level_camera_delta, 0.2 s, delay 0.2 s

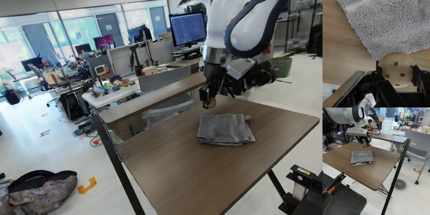R 128 280 586, -18 97 18, -66 1 -75, 44. Camera 381, -8 40 91, 98 20 0

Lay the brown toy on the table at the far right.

R557506590498528500460
